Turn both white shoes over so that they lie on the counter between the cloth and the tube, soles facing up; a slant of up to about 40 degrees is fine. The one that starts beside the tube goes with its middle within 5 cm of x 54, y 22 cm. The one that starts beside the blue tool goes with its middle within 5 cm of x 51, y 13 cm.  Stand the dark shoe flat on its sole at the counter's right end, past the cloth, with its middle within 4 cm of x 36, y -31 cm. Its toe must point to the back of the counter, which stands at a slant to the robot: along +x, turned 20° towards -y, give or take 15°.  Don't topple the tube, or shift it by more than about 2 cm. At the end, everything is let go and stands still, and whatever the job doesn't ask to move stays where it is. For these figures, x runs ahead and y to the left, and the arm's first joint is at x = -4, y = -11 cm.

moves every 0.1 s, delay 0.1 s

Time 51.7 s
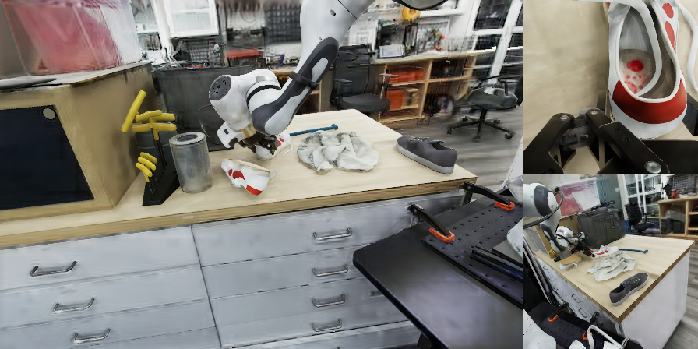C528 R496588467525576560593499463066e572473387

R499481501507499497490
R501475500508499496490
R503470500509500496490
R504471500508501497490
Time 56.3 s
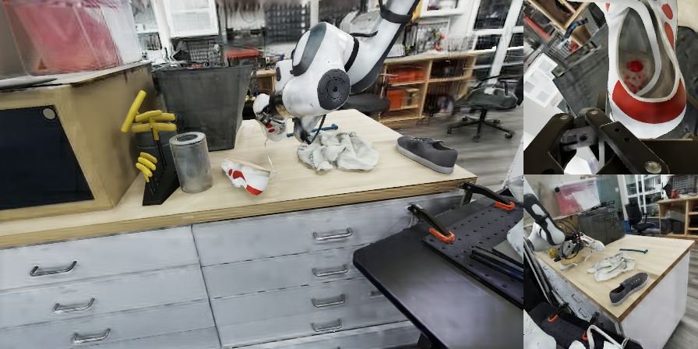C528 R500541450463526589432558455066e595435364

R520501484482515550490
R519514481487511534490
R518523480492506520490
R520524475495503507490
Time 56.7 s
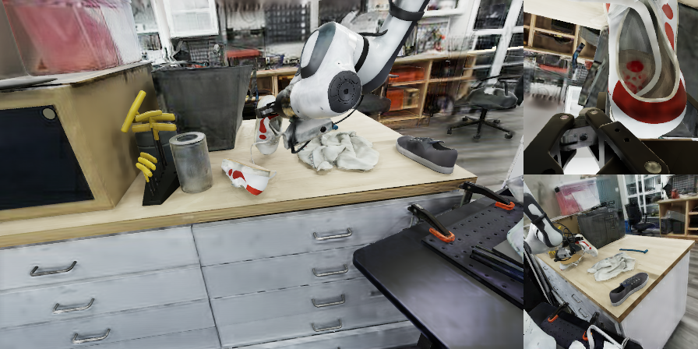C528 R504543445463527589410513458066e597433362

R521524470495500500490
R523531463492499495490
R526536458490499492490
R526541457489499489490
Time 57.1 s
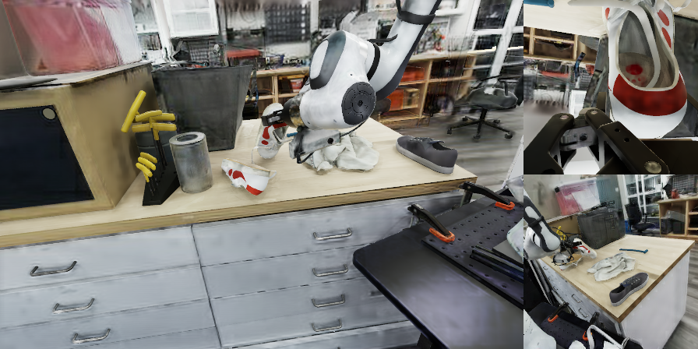C528 R507548438462529588410509458066e597433361

R526545458488500487490
R525546461489500487490
R524547464490500486490
R523548468491502489490
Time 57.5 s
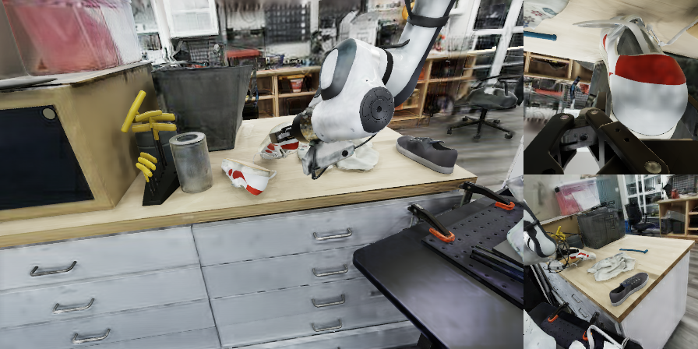C528 R512558427462539584412512455066e597432360

R521550471492503492490
R518551474493505495490
R516550477494506498490
R514544481495506498490
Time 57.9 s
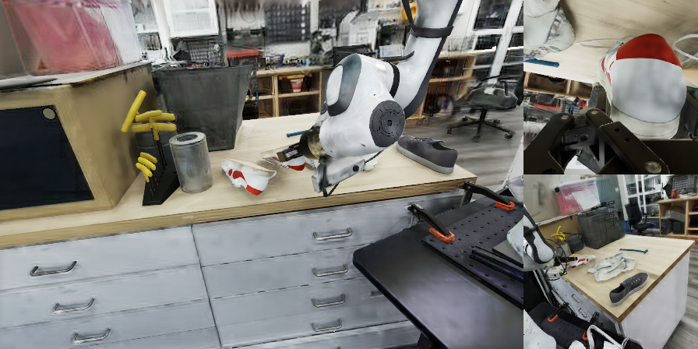C528 R516569420464545582412514454066e594434362

R512539484495506497490
R510528489496505497490e490514518
R507519493497504498490e494510514
R506514496497504498490
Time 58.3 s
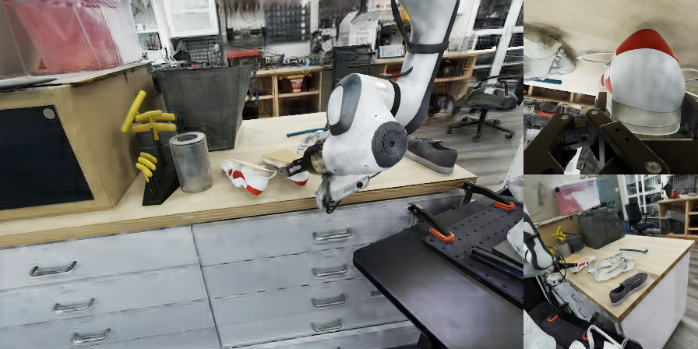C528 R518577416467547581411513456066e590438365

R505511498497503498490
R505509498498503498490
R505509498498503498490
R505509499498503498490
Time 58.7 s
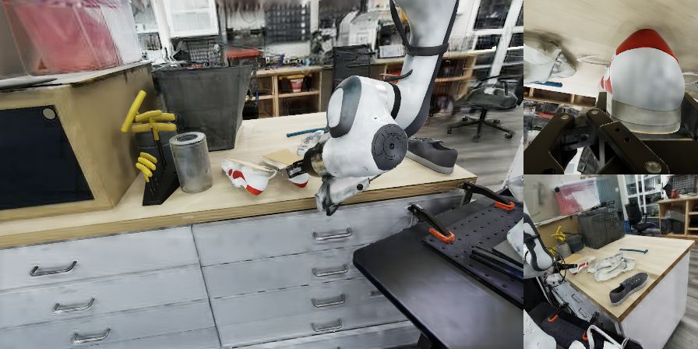C528 R519578415467548581411513456066e589439366

R505509499498502498490
R505509499498501497490
R505508499499501497490
R505508499499501497490
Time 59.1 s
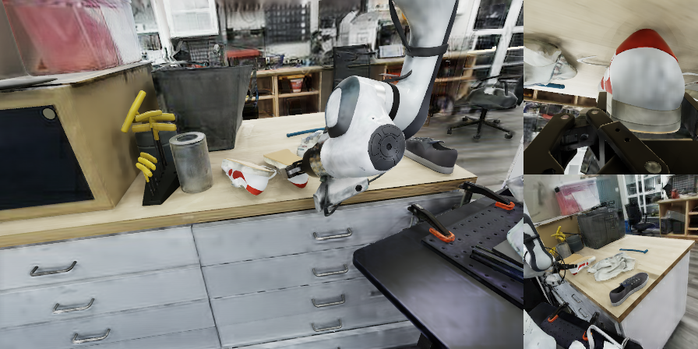C528 R519578415469548582410512458066e589439367

R505508500
R505507500
R505506501
R505506501
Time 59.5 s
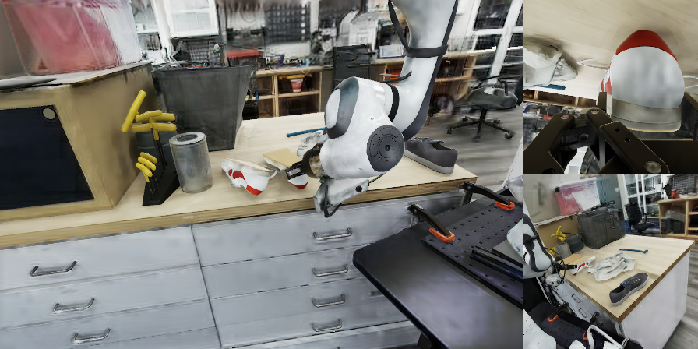C528 R519579415469549582410513458066e589439367

R505506501
R505506501
R505506501
R505506501
R505506501
R505506501
R505506501
R505506501
R502503500
R499500499
R499500499499500499522
R499500499499500499522
R499500499499499499522
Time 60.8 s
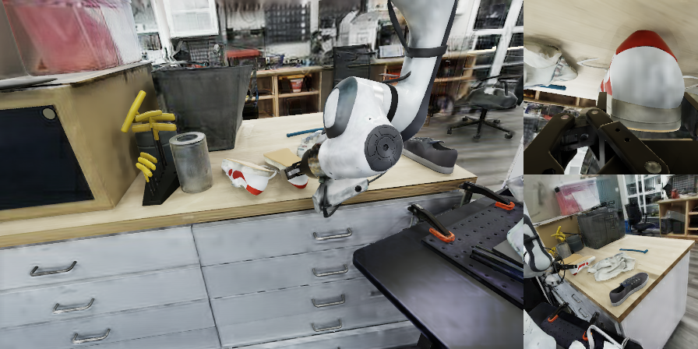C528 R519579415470549582410514459069e589439367

R497497500500499500514
R493491501501498501505
R491488502502498501500
R491487502502498501500
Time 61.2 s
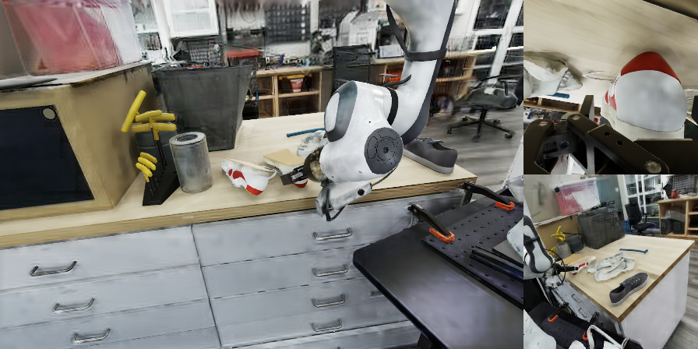C528 R520582414472551581410514460088e588440368

R492488501502498501500
R495490500
R497493498
R499496498
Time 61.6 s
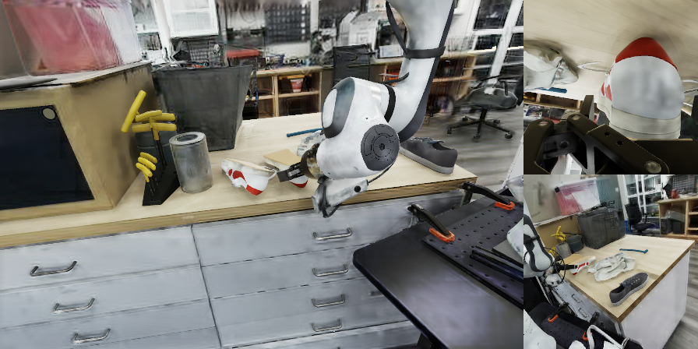C528 R518579415471550582410514459088e589440368

R501499498
R506491489
R511481480
R512466476496500498500
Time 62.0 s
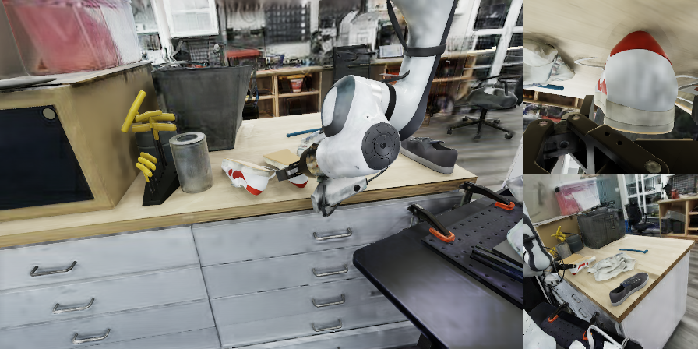C528 R518578414470550581410514458088e590438366

R512453475492500497500
R509440487486500495500
R509431498481500493500
R506430513477501493500
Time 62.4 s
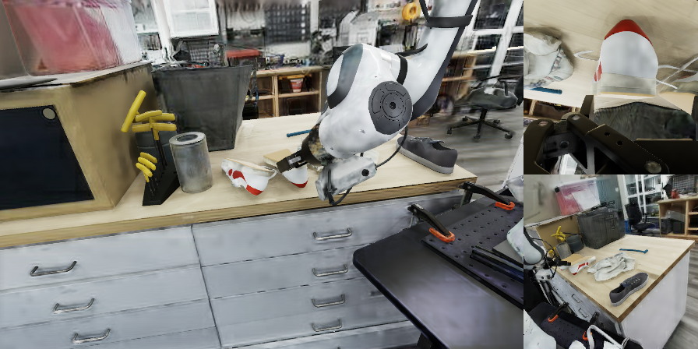C528 R518568406472561574411513456088e599431355

R504438521478501494500
R499452522483501497500
R499474516490500498500
R501493509495500498500
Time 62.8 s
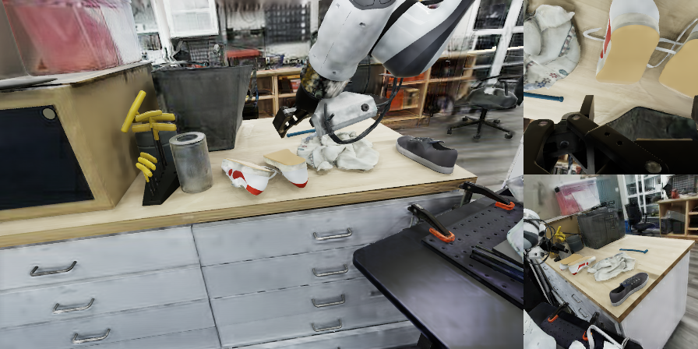C528 R518549410477576560412509454088e612424342

R503505505497501498500
R504508504498501498500
R504508505498502499500
R504508505498502499500
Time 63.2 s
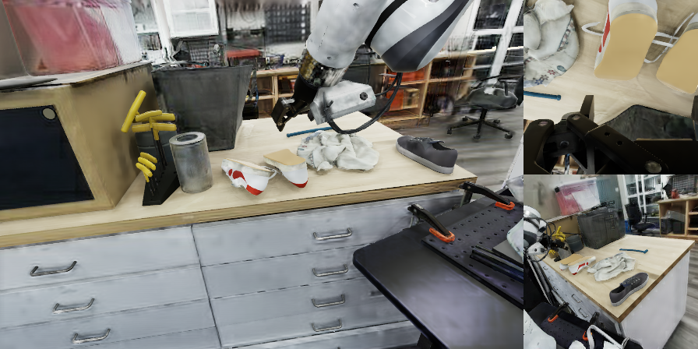C528 R518547410476577559412509453088e614424341

R504508504
R503507503
R501505502
R499502501
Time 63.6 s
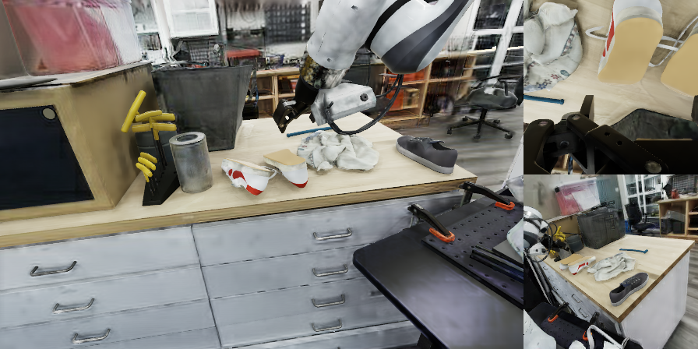C528 R519548411478579558412509454088e613424342

R498499501
R497498501
R497497501
R497498501
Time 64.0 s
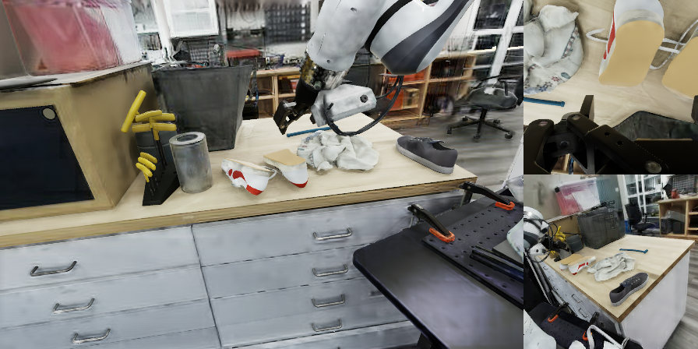C528 R519549412478579557411509454088e613424342

R498499500
hold
hold
hold
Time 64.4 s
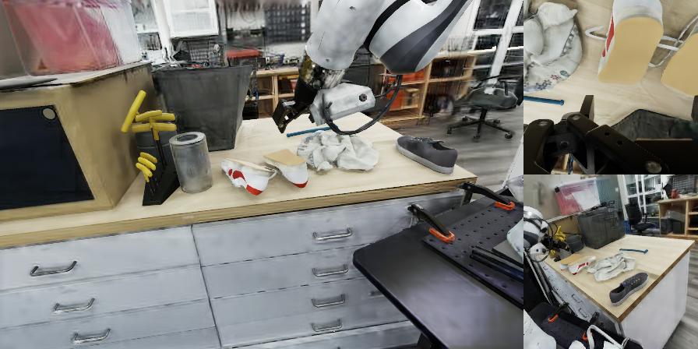C528 R519548412478579558412508454088e613424342

hold
hold
hold
hold
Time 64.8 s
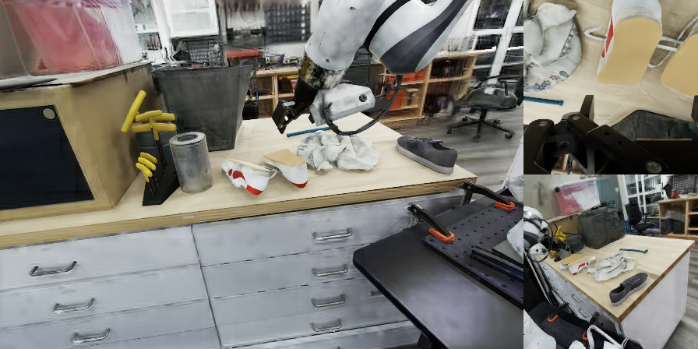C528 R519549411478579557412508454088e613424342

hold
hold
hold
hold
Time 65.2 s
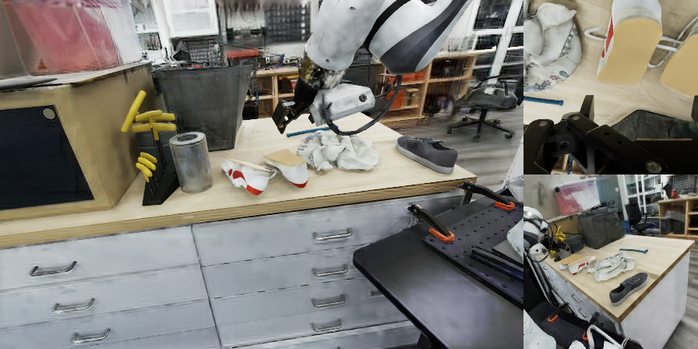C528 R518549412478579557412508454088e613424342

hold
hold
hold
hold
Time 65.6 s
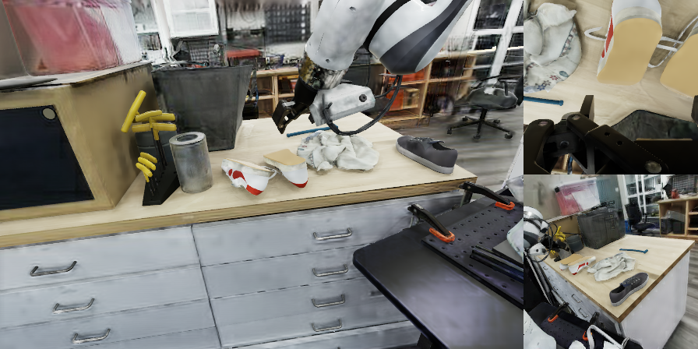C528 R518549412478579557412508454088e613424342

done
